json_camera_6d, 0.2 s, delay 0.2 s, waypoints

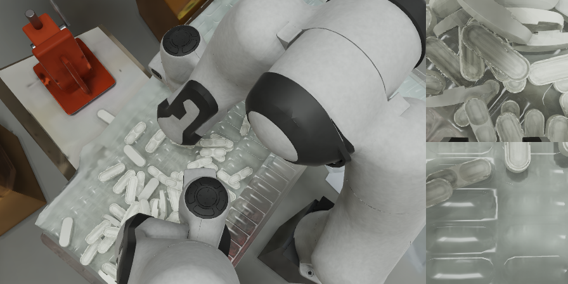R -53 -101 1032, 1 29 96, -79 -58 19, 32. L -32 174 937, -8 31 95, -5 -95 30, 34. Camera 1088, 0 -30 -95
{"right": {"position": [-0.053, -0.101, 1.032], "rotation": [-0.612, 0.760, -0.218, -0.790, -0.583, 0.187], "gripper": 0.032}, "left": {"position": [-0.032, 0.174, 0.937], "rotation": [-0.995, 0.024, -0.092, -0.051, -0.951, 0.304], "gripper": 0.034}}

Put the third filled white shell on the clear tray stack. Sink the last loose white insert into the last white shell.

{"right": {"position": [-0.104, -0.062, 1.021], "rotation": [-0.613, 0.760, -0.217, -0.790, -0.583, 0.189], "gripper": 0.033}, "left": {"position": [0.006, 0.230, 0.921], "rotation": [-0.756, 0.585, -0.294, -0.650, -0.724, 0.230], "gripper": 0.033}}
